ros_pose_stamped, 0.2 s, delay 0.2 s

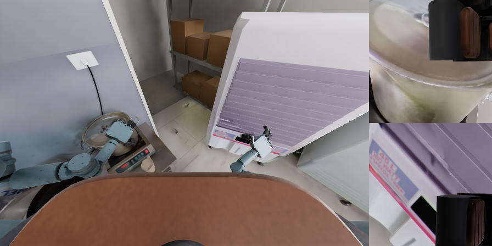R 461 -458 309, 68 20 -71, -22 97 7, 144, tips -79 -43 124, -125 -203 92, -100 -217 86, -14 -81 62, 5 -92 53. L 433 393 366, 5 62 -78, 97 14 18, 124, tips -79 54 119, -108 192 103, -83 205 98, -12 82 60, 8 92 53. Base. Camera 63 -2 929, 64 1 -77, 0 -100 -1
right_pose: {position: {x: 0.4613, y: -0.4585, z: 0.3092}, orientation: {x: -0.090, y: 0.919, z: 0.073, w: 0.376}}
right_gripper: {position: 0.1444}
right_thumb: {thumb_x: -0.0787, thumb_y: -0.0426, thumb_z: 0.1237}
right_index: {index_x: -0.1251, index_y: -0.2034, index_z: 0.0920}
right_middle: {middle_x: -0.1005, middle_y: -0.2170, middle_z: 0.0862}
right_ring: {ring_x: -0.0141, ring_y: -0.0815, ring_z: 0.0617}
right_little: {little_x: 0.0053, little_y: -0.0919, little_z: 0.0527}
left_pose: {position: {x: 0.4330, y: 0.3932, z: 0.3658}, orientation: {x: -0.594, y: -0.734, z: -0.273, w: 0.184}}
left_gripper: {position: 0.1236}
left_thumb: {thumb_x: -0.0788, thumb_y: 0.0541, thumb_z: 0.1187}
left_index: {index_x: -0.1076, index_y: 0.1917, index_z: 0.1026}
left_middle: {middle_x: -0.0831, middle_y: 0.2048, middle_z: 0.0980}
left_ring: {ring_x: -0.0120, ring_y: 0.0820, ring_z: 0.0603}
left_little: {little_x: 0.0084, little_y: 0.0920, little_z: 0.0534}
base: {forward: 0.0000, left: 0.0000, turn_left: 0.000}

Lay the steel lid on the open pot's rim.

right_pose: {position: {x: 0.4612, y: -0.4586, z: 0.3093}, orientation: {x: -0.089, y: 0.919, z: 0.073, w: 0.376}}
right_gripper: {position: 0.1447}
right_index: {index_x: -0.1255, index_y: -0.2038, index_z: 0.0915}
right_middle: {middle_x: -0.1006, middle_y: -0.2172, middle_z: 0.0859}
left_pose: {position: {x: 0.4803, y: 0.4746, z: 0.4194}, orientation: {x: -0.511, y: -0.824, z: -0.179, w: 0.166}}
left_gripper: {position: 0.1270}
left_thumb: {thumb_x: -0.0784, thumb_y: 0.0543, thumb_z: 0.1186}
left_middle: {middle_x: -0.0831, middle_y: 0.2048, middle_z: 0.0981}
left_ring: {ring_x: -0.0120, ring_y: 0.0823, ring_z: 0.0610}
left_little: {little_x: 0.0084, little_y: 0.0921, little_z: 0.0537}
